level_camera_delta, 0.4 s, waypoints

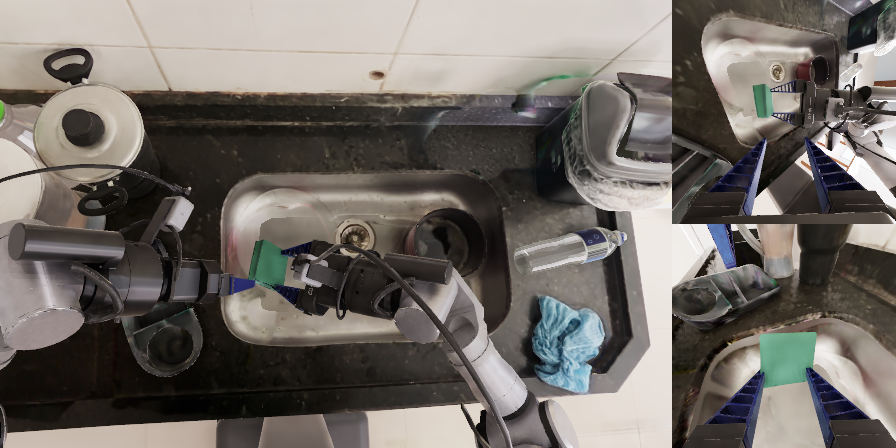R -13 828 74, -84 51 19, 24 3 97, 56. L -74 704 45, 64 76 9, 77 -63 -11, 57. Camera 1004, 11 98 19, 99 -11 0

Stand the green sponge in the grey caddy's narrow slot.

R498435471511506520489 L500500500500500500499
